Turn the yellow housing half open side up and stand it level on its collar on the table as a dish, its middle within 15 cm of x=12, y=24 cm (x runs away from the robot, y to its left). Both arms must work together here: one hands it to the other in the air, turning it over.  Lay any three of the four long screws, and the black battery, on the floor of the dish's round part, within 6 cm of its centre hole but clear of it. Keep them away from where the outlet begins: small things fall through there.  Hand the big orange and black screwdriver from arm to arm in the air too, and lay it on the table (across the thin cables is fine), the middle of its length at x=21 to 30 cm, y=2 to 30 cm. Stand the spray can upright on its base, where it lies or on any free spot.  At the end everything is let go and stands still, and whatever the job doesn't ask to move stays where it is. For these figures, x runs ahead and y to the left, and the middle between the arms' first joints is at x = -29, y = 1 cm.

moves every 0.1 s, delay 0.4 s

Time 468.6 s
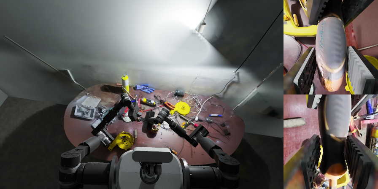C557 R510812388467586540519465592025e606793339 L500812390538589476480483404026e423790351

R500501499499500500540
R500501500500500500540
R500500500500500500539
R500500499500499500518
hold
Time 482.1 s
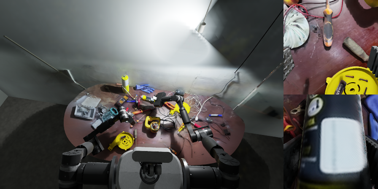C557 R529829445434569530534492594052e608790343 L481828392521597510569493428079e406801341

R523448454479494529490e504519481
R531450458483493527490e504517482
R533457464487493523490e504514484
R530470472492495516490e503511487
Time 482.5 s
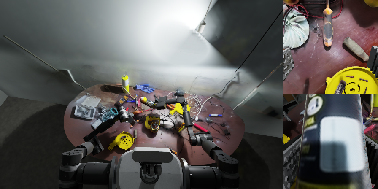C557 R528811424407538504521542588052e608797337 L481828392521597510569493428079e406801341

R520483484496497509490e501507492
R508495495499499503490e500502497
hold
hold
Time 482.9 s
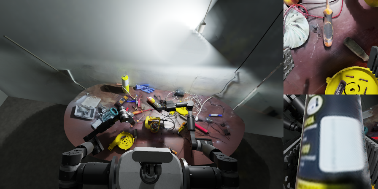C557 R540792408401504490495561579052e610802331 L481828392521597510569493428079e406801341

hold
hold
L507497501500501496500e502501499
L526490502498502486500e506504496
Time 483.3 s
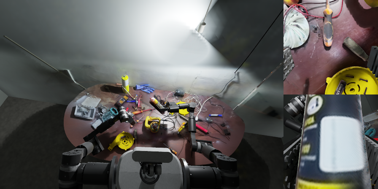C557 R542791406401501489492562578052e610804329 L481828392521597510569493428079e406801341

L548476504496503473500e513507492
L560459509495502462500e519511487
L560440518497499455500e523512483
L548426526499496453500e525512482
L530419534500492453500e526511481
L509424537501489459500e524510482
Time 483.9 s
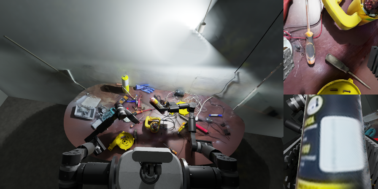C557 R542791406401501489492562578052e610804329 L503814395563578503554459426079e412804337

L495441533501489469500e519507485
L492465522500492481500e512504491
L496489508500497493500e504502496
hold
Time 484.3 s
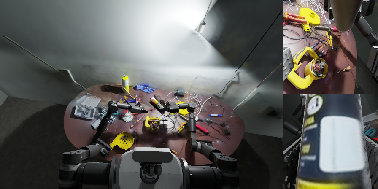C557 R542791406401501489492562578052e610804329 L514781408596525512526433431080e419808330

hold
hold
hold
L519503506e511496505
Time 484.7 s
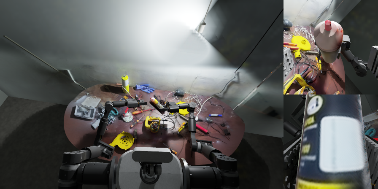C557 R542791406401501489492562578052e610804329 L512776412598514517521430432080e424809328

L555509515500502500500e531487514
L563509513500503501500e536484516
L534501504e520491508
L509498500
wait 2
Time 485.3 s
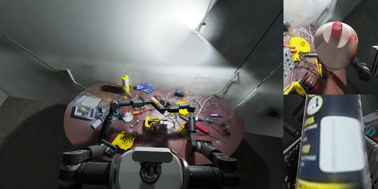C557 R542791406401501489492562578052e610804329 L529780416598515515521429432080e429807330

hold
L500500500500500500460
L500500500500500500460
L500500500500500500460
L500500500500500500460
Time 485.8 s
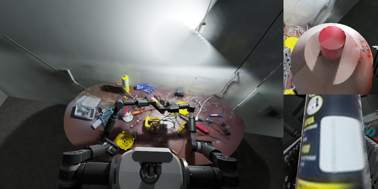C557 R542791406401501489492562578052e610804329 L532779415598514514520429432080e433805331

L500500500500500500460
L500500500500500500460
R500500500500500500529
R500500500500500500529
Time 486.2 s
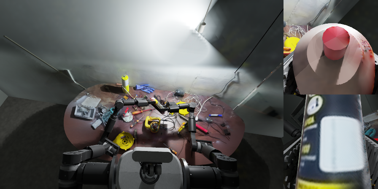C557 R542791406401501489492562578052e610804329 L531779415598515514520430432052e433805331

R500500500500500500521
R500500500
hold
hold
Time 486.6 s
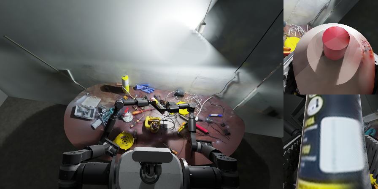C557 R542791406401501489492562578079e610804329 L531779415598515514521430432052e433805331

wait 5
R517501503e509498503
R551501507e528494508
R559500509e533493509
R533500507e519495506
R507500503
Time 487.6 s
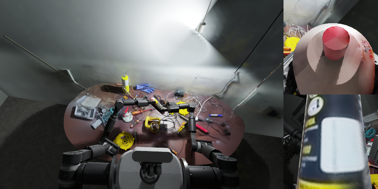C557 R544791406401501489492562578080e612803330 L531779415598515514521430432052e433805331

hold
hold
hold
L504503494503503502490e499500501
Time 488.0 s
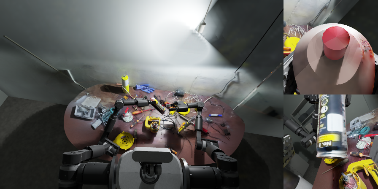C557 R560791408401501490493562578080e620802331 L531779415598515514521430432052e433805332

L514511476510509508490e495499503
L524523453518516516490e491500505
L527536433525524521490e488500506
L522546422528529523490e486499507
L513553418529532523490e486499507
L503554422527533521490e487499506
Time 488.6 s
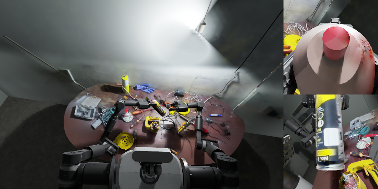C557 R560791408401501490493562578080e620802331 L536784406597525505519444419052e431805333

L494550431523530518490e488499505
L490539448517524514490e491499503
L491525468510515508490e494499502
L496509488504505503490e497500501
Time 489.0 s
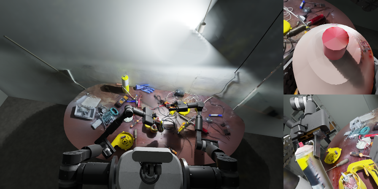C557 R560791408401501490493562578080e620802331 L541807368577561479481490402052e426804336

L499502498
hold
hold
hold
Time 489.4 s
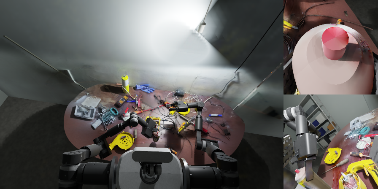C557 R560791408401501490493562578080e620802331 L538816357566571475464500407052e424804337

L500511500e498503496
L500532500e495509488
L499537499e494510486
L498522498e496506492
L499506499
hold
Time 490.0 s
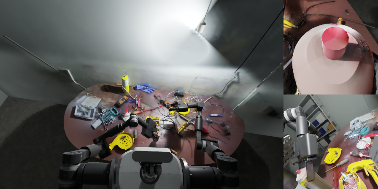C557 R560791408401501490493562578080e620802331 L539821358567571476464502407052e423805336

hold
hold
L500500500500500500529
L500500500500500500529
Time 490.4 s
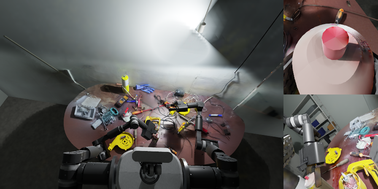C557 R560791408401501490493562578080e620802331 L538827357566571475465500406052e422807333

L500500500500500500521
hold
hold
hold
hold
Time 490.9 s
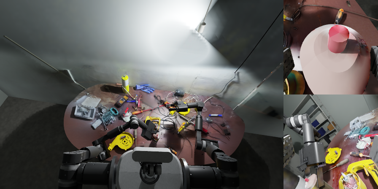C557 R560791408401501490493562578080e620802331 L538827357566571475465500406080e421807333

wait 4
L485484507e490495507
L456453517e473486520
L449447519e469484522
L472472513e482491512
L493494505
hold
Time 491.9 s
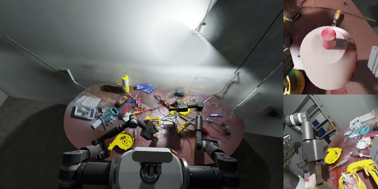C557 R560791408401501490493562578080e620802331 L530818359566571474464499407080e419806335

hold
hold
hold
hold
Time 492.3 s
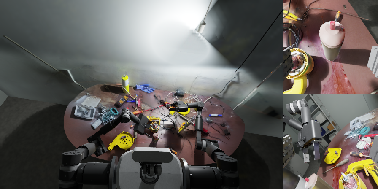C557 R560791408401501490493562578080e620802331 L523810363566571476464501407080e413803340

hold
hold
hold
hold
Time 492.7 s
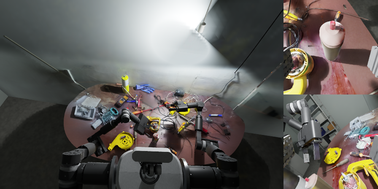C557 R560791408401501490493562578080e620802331 L523810363566571476465501407080e413803340

hold
hold
hold
hold
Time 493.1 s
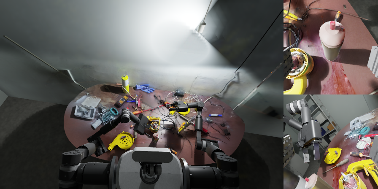C557 R560791408401501490493562578080e620802331 L523810363566571476465501407080e413803340

done
